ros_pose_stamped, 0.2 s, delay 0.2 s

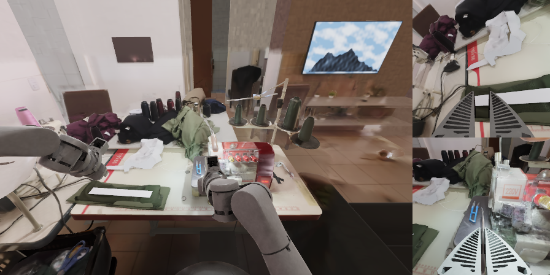R 417 26 134, 81 12 -58, 15 -99 0, 6. L 424 483 157, 60 31 -73, -8 -89 -44, 29. Base. Camera -117 26 645, 86 0 -51, 0 -100 -1
right_pose: {position: {x: 0.4169, y: 0.0257, z: 0.1340}, orientation: {x: -0.886, y: -0.069, z: -0.457, w: 0.035}}
right_gripper: {position: 0.0057}
left_pose: {position: {x: 0.4240, y: 0.4833, z: 0.1567}, orientation: {x: -0.925, y: 0.107, z: -0.302, w: 0.203}}
left_gripper: {position: 0.0294}
base: {forward: 0.0000, left: 0.0000, turn_left: 0.000}

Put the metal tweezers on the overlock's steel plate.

right_pose: {position: {x: 0.4221, y: 0.0320, z: 0.1307}, orientation: {x: -0.892, y: -0.057, z: -0.447, w: 0.034}}
right_gripper: {position: 0.0000}
left_pose: {position: {x: 0.4238, y: 0.4833, z: 0.1566}, orientation: {x: -0.925, y: 0.108, z: -0.303, w: 0.203}}
left_gripper: {position: 0.0298}
